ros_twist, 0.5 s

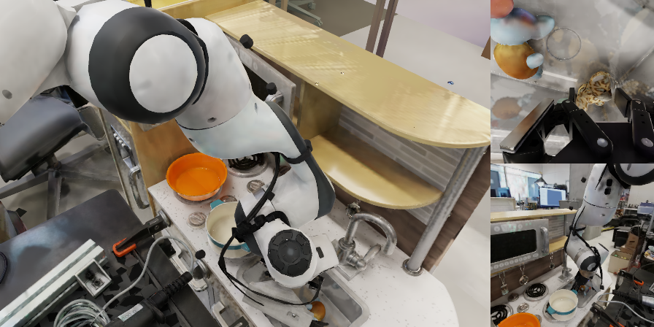R 582 -13 -34, 35 27 -90, -46 89 9, 57. Camera 211 -333 777, 43 58 -69, 81 -59 0

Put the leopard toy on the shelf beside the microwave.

twist: {linear: {x: 0.000, y: 0.000, z: -0.002}, angular: {x: -0.01, y: 0.00, z: 0.00}}
gripper: {position: 0.013}
